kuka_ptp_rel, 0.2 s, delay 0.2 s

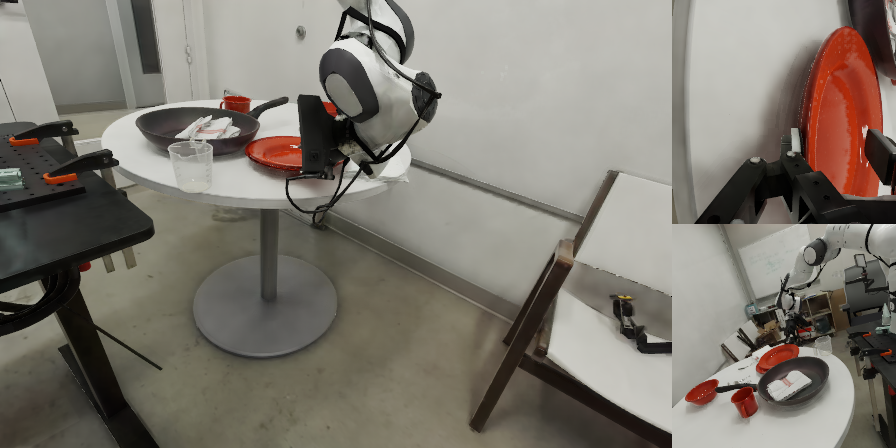R joints -41 63 -4 -75 47 96 -43, 540 -271 63, 14 81 -57, 34 50 80, 50. Camera 15 -763 336, 69 50 -52, 64 -76 11

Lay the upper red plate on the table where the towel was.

PTP_REL {A1 -0.01, A2 0.05, A3 -0.03, A4 0.12, A5 -0.02, A6 -0.16, A7 0.19}
GRIP(50.2)
